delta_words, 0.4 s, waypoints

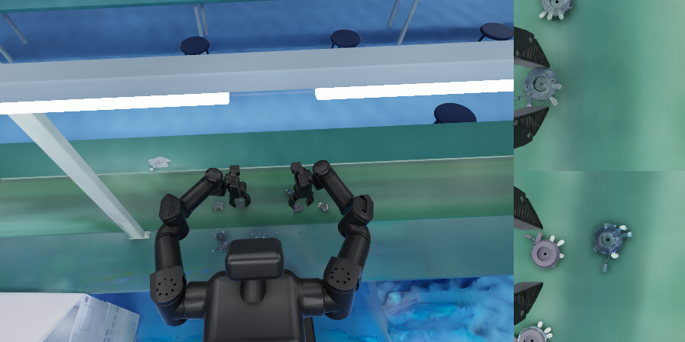R 182 1280 671, 0 100 0, 98 0 19, 65. L -121 1289 684, 0 100 0, 100 0 4, 49. Camera 1324, -2 82 57, 100 3 0

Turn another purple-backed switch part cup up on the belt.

R left 3 down 19 away 1 cw 3 open 1 L down 14 away 2 tipaway 0 close 21
